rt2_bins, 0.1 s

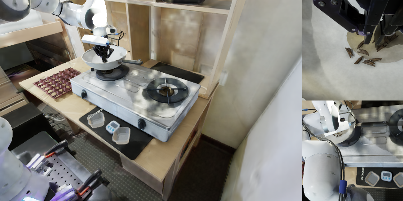R 658 297 186, -1 10 -100, 36 -93 -9, 13. Camera 101 -466 624, 61 44 -65, 58 -81 -1

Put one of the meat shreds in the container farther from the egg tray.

0 126 130 128 132 132 142 219
